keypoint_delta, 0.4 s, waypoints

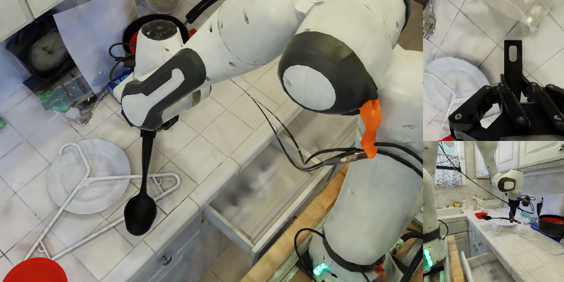R -158 984 574, -18 98 -8, 98 18 -4, 28. Camera 1077, 0 87 49, 100 0 0

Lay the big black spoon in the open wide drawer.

R634465538528506515473496516
